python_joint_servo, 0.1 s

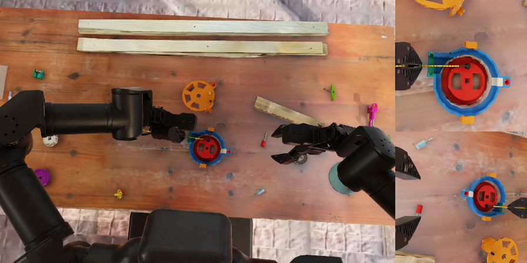R joints -70 -92 77 -133 -34 34 61, 340 -253 125, 0 42 -91, 100 0 0, 59. L joints -102 39 -117 -117 60 48 -22, 374 54 31, 4 -28 -96, -99 9 -7, 3. Camera 141 -22 1122, 22 2 -97, 7 -100 0
right.servo_j([-1.230, -1.598, 1.340, -2.315, -0.589, 0.585, 1.063])
right.gripper.move(0.059)
left.servo_j([-1.786, 0.689, -2.034, -2.048, 1.044, 0.846, -0.384])
left.gripper.move(0.003)

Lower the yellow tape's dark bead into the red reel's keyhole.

right.gripper.move(0.060)
left.servo_j([-1.787, 0.656, -2.042, -1.968, 1.036, 0.820, -0.481])
left.gripper.move(0.000)
